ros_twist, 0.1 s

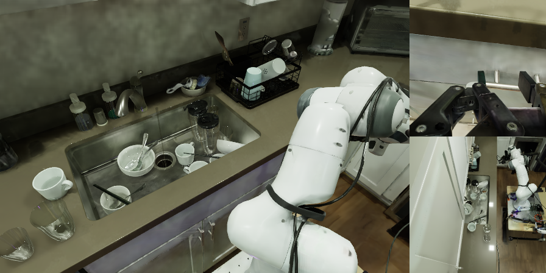R 261 -677 -50, 75 -1 -66, 6 -99 9, 45. Camera -89 264 705, 61 -40 -69, -55 -83 0

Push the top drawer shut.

twist: {linear: {x: -0.001, y: 0.001, z: -0.004}, angular: {x: 0.00, y: 0.00, z: 0.00}}
gripper: {position: 0.045}
